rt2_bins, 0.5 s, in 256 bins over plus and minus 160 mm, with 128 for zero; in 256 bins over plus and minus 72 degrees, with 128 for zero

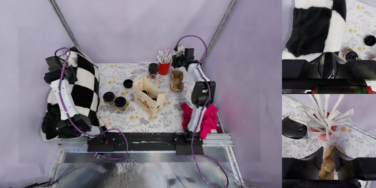R 568 -248 185, 75 37 -55, 45 -89 2, 29. L 316 456 312, 67 22 -71, 32 -95 0, 24. Camera -184 4 957, 51 2 -86, 1 -100 -2

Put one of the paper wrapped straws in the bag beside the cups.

0 128 128 127 128 128 128 170 128 128 128 128 128 128 183
